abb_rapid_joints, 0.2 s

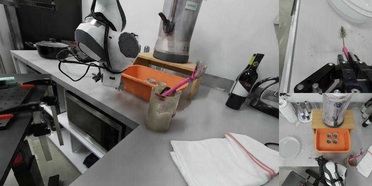R joints -72 54 54 -139 12 146 18, 418 106 81, -10 82 -56, 80 40 45, 9. Camera 318 -512 299, 43 80 -42, 90 -41 14
MoveAbsJ [-71.7,53.9,54.3,-138.5,12.1,145.6,18.3], vmax, fine, tool0;
g_MoveTo 8.5;

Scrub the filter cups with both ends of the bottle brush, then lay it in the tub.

MoveAbsJ [-78.9,42.0,66.2,-140.9,12.5,143.0,19.6], vmax, fine, tool0;
g_MoveTo 0.0;
